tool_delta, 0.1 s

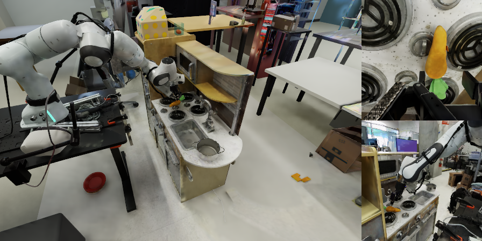R -48 700 1139, 9 94 34, -72 -18 67, 58. Camera 786, 0 63 78, 100 1 0

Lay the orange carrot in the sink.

R502501500500500500501
